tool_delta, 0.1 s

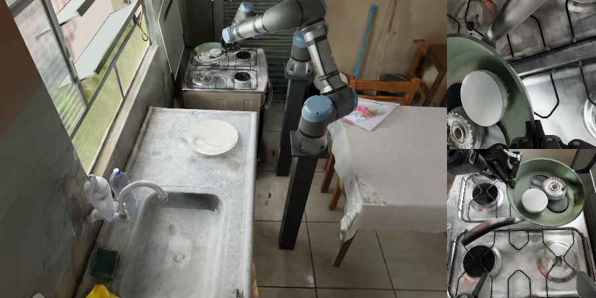R -25 886 2056, -3 86 -51, -100 0 8, 87. L -4 1055 1803, -37 92 11, 88 38 -28, 6. Camera 1109, -1 72 70, 100 2 0

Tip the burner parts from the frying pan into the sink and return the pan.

R500500500 L494497486500500500494
